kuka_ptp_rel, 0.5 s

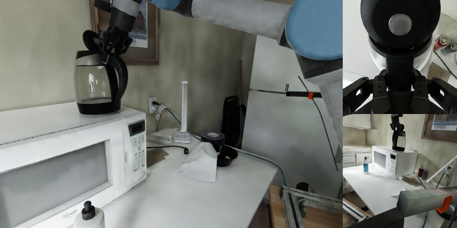R joints -180 -64 46 -99 -84 -11, 759 160 510, 43 10 -90, 21 -98 0, 34. Camera 191 550 503, 59 -76 -27, -79 -61 2

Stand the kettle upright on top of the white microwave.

PTP_REL {A1 0.00, A2 -0.11, A3 0.19, A4 -0.20, A5 0.01, A6 0.19}
GRIP(69.4)
